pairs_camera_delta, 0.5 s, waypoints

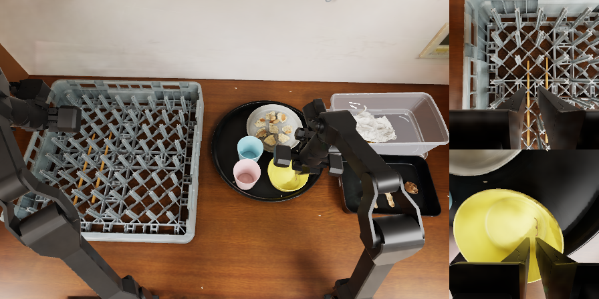R 217 66 807, -14 50 85, 98 17 6, 6. L -434 -67 712, 0 7 100, 100 3 -1, 13. Camera 805, -1 -44 -90

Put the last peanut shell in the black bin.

R: position x=+2 y=+6 z=+14 rotation rx=+1.8 ry=-0.6 rz=+0.3 grip=-6 | L: position x=+0 y=+0 z=+0 rotation rx=-0.1 ry=+0.0 rz=+0.1 grip=+1
